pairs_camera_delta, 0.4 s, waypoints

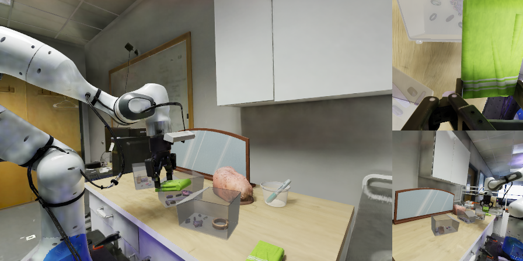R -114 187 672, 9 100 0, -49 4 -87, 64. Camera 352, -3 -100 -4

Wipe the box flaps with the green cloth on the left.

position x=+3 y=+1 z=+3 rotation rx=+0.1 ry=-0.1 rz=-0.3 grip=-39
